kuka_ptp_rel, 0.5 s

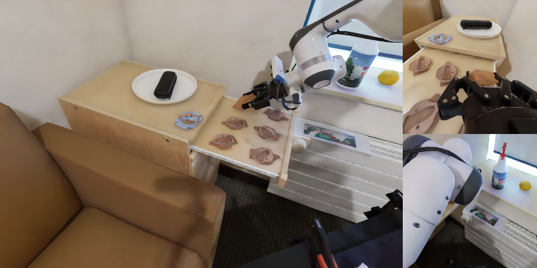R joints -31 68 30 -87 56 145 44, 715 61 -7, 37 74 -57, 90 -44 1, 73. Camera 45 432 492, 70 -21 -68, -24 -97 5

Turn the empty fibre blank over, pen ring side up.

PTP_REL {A1 7.06, A2 -3.91, A3 -5.89, A4 -1.23, A5 -3.79, A6 4.17, A7 8.64}
GRIP(87.1)
